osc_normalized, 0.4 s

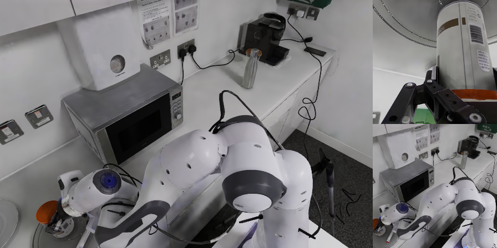R 547 477 110, 54 47 -70, -66 75 0, 72. Camera -2 398 856, 51 -50 -70, -70 -71 -1

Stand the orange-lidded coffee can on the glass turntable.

[-0.002, -0.001, 0.000, 0.000, 0.000, 0.000, 0.26]
